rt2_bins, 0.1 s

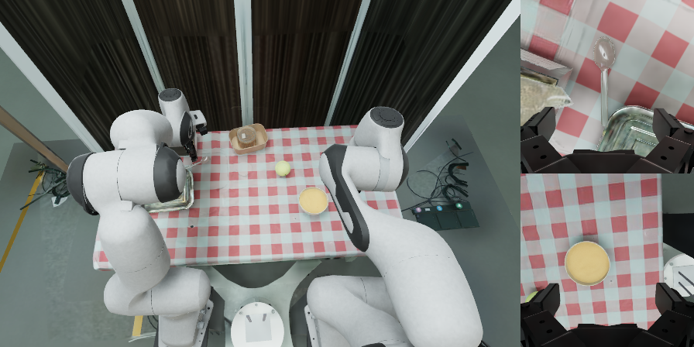R 335 -251 323, 2 2 -100, -100 1 -2, 85. L 560 301 114, 0 1 -100, -87 -48 -1, 85. Camera -95 -7 1160, 47 2 -88, 4 -100 0

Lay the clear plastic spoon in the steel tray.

0 128 128 128 128 128 128 0 128 128 128 128 128 128 0
